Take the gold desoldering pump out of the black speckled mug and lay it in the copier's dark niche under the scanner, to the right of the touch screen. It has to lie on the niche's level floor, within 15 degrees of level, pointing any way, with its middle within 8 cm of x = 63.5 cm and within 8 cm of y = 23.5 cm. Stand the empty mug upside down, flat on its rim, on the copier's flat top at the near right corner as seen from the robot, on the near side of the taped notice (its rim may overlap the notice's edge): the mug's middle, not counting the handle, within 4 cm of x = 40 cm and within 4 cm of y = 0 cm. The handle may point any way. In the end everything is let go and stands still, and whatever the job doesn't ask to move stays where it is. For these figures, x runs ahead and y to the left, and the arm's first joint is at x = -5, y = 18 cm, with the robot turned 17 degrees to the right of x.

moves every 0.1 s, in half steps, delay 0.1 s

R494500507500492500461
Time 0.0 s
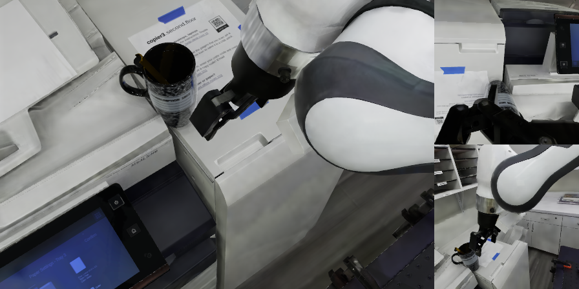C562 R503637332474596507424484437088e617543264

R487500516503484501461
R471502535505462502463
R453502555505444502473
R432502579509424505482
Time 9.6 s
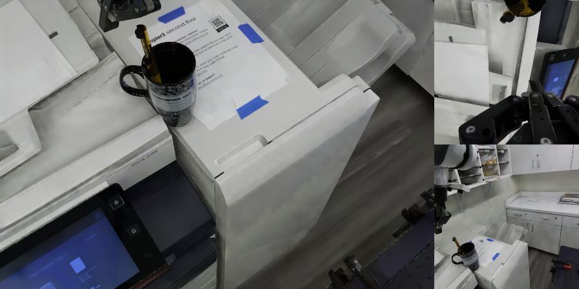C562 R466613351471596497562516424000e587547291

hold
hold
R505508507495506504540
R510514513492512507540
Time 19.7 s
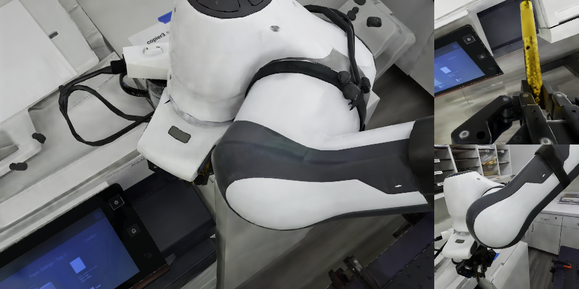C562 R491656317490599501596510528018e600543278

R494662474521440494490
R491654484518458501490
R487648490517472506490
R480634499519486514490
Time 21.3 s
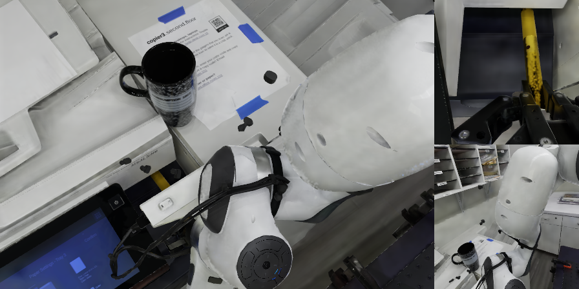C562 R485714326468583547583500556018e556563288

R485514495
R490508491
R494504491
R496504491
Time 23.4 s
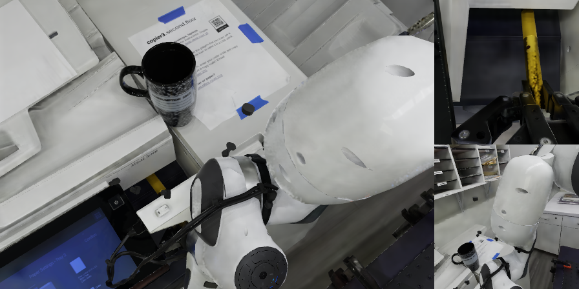C562 R482716326466581548582500557018e553566288

R479526528506500510490
R473538539512502513490
R468548545515502516490
R463552543517502515490
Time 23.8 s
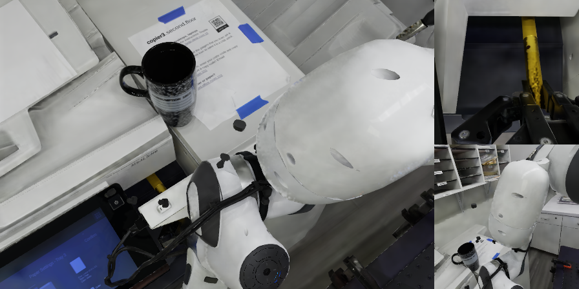C562 R480718330462578550582502558018e551568288

R461552542515502516490
R459546542513502512490
R460538544511502511490
R464532538508502510490
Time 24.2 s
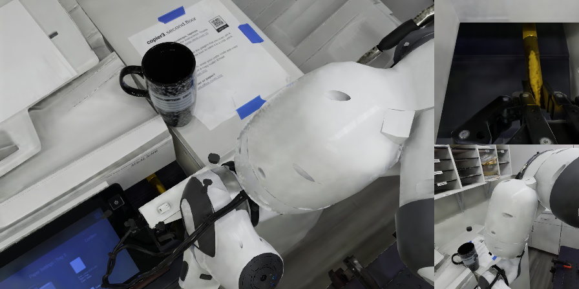C562 R476724336458571556582503558018e546575290

R470530533507500508490
R478526522505500507490
R486522512
R489514504
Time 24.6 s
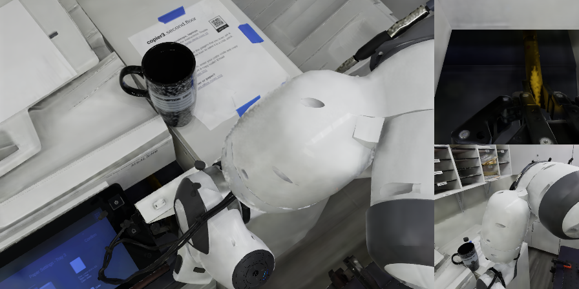C562 R473728341456569558582503558018e543579291

R490508502
R492504501
R493502503
R494502502
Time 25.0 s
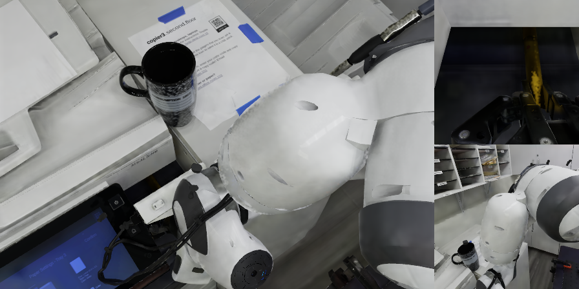C562 R472729341456569558581503558018e542580292

R497504503
R499504503
hold
hold
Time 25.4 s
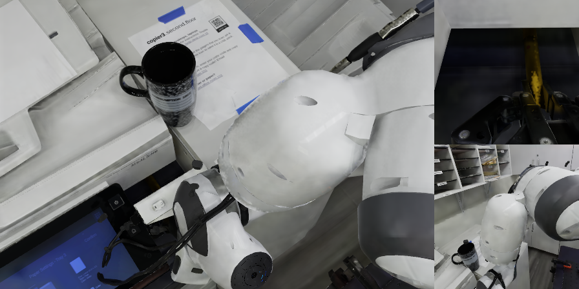C562 R471729341455568558582504558018e542581293

hold
hold
R499498498500500500514
R502498499500500500510
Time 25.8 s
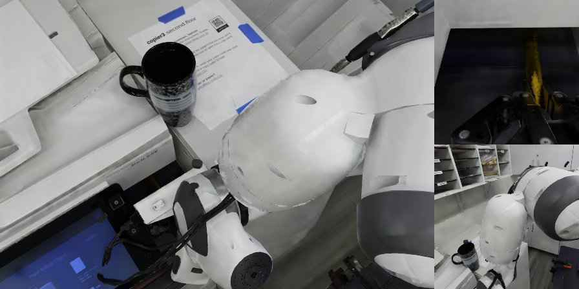C562 R471729341455568559582504557018e542581293

R502498499500500500510
hold
hold
hold
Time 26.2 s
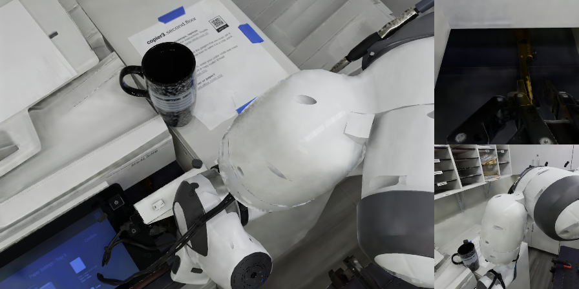C562 R471729341455568559582504557028e542581293

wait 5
R505494496
R506488493
R513472484
R520456475
R527434465499500496500
R532420461497502497500
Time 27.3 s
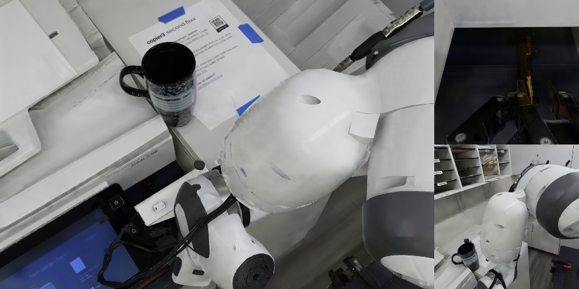C562 R472728339455568558581505558028e543579292

R538408459495502493500
R544404459494502491500
R546390460493502488500
R542376460490500487500
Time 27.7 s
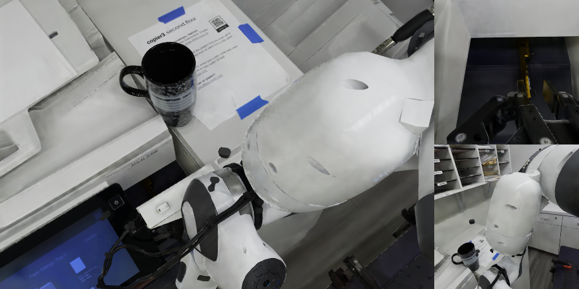C562 R475717334456569557582505557028e550570289

R538360459490500485500
R536352462490498485500
R533374470490498487500
R533400474491498488500
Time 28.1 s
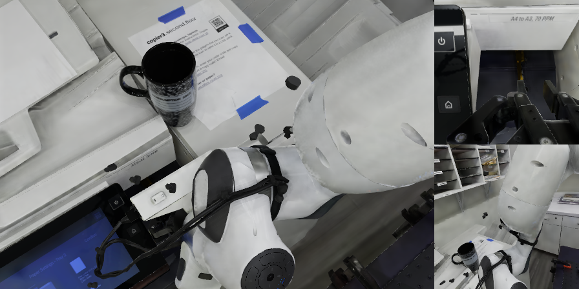C562 R478700330460573555583502556028e562558287

R527440483494498490500
R523472487494498491500
R515490490495498493500
R510498492496498495500
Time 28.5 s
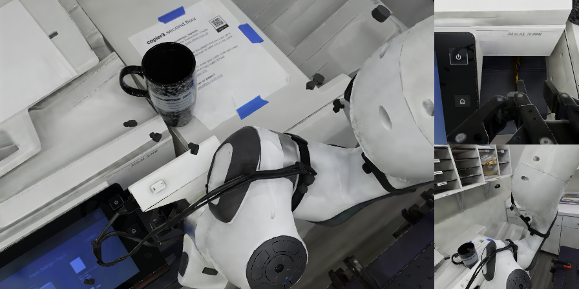C562 R481690328462575554582501557028e572552286

R506498493496498495500
R504498494
R502496495
R500496496
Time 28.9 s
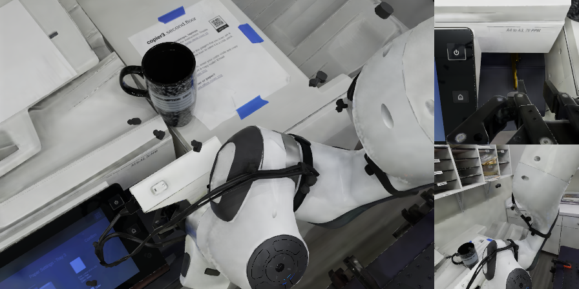C562 R481691328463576553582500557028e572552286

R501496497
hold
hold
hold
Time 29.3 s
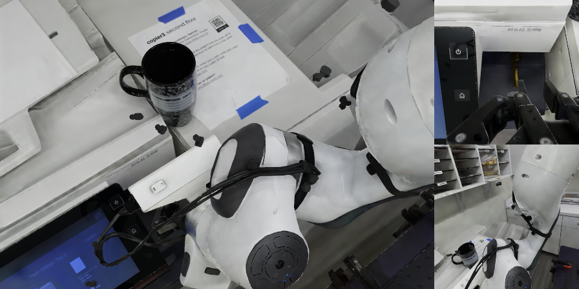C562 R481690327463577552582500557028e573551286

hold
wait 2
R503496512506500504540
R504490522514500509540
R510476552532502520540
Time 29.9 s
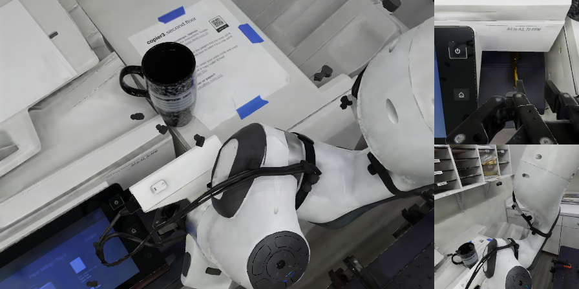C562 R482690328463577553582500558035e573551286

R515462576546504529540
R520446600564504541540
R522436610573504548531
R519434602572502551522
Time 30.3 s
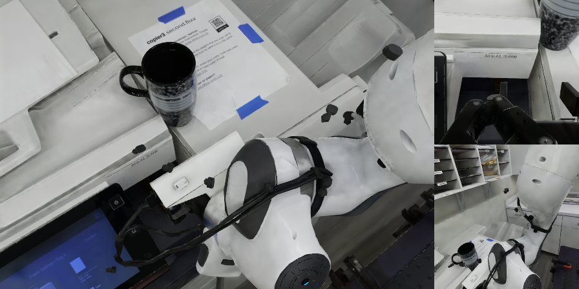C562 R485687338458562567583496556066e573551285

R512440590567500549513
R500458565552496539500
R490474545539494532500
R480488521522492522500
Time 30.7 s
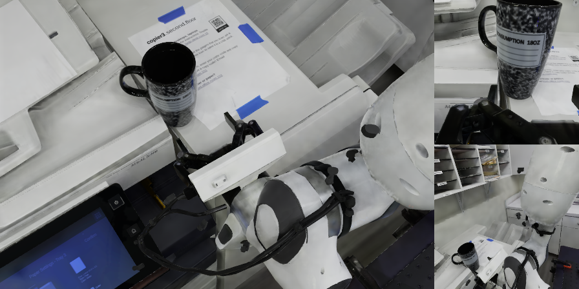C562 R492676355453523585586493550088e570553284

R476494505513492516500
R473496498507492512500
R473494496504492511500
R473496496503492512500
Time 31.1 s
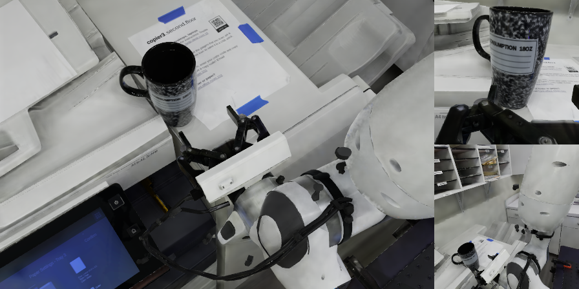C562 R492676357452515586587492550088e566555284

R475498497502492510500
R477500496501494508500
R484504498500496506500
R489504500
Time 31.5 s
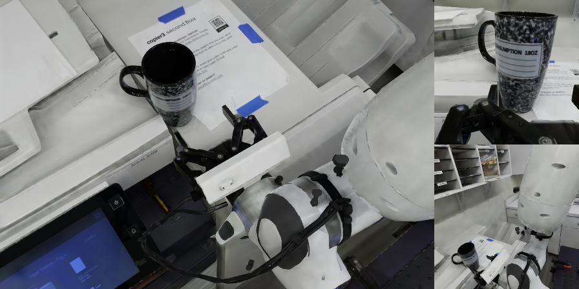C562 R490675357449513585585495552088e565556284

R494504500
hold
hold
hold
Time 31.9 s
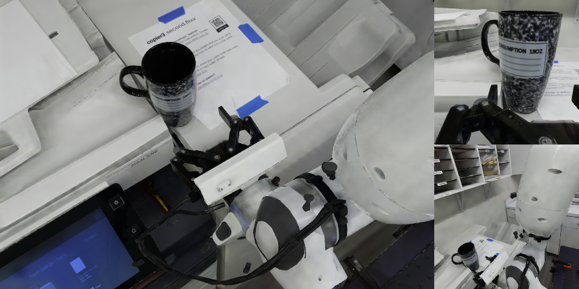C562 R489676357448512585585496553088e564557284

R502496499
R502498499
R502496499
R502498499
R502498499
R502498499
R502498499
R502498499
R502498499
R502498499
R502496499
R502496499
R504498500
R504498500
R504500500
R504500500
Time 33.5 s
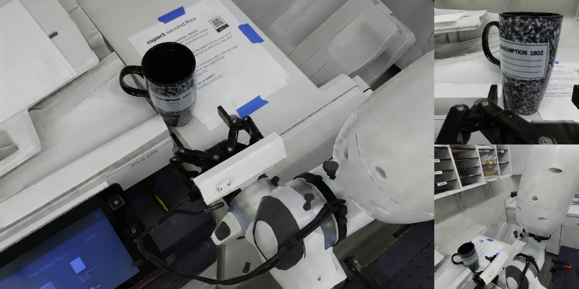C562 R488675357448512585585497553088e564556284

hold
hold
hold
hold
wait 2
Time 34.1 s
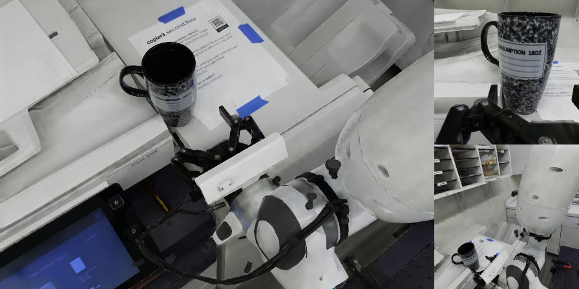C562 R489675357448512585585496552088e564556284

R494502507
R490502513
R478504530
R468506543
R465508542
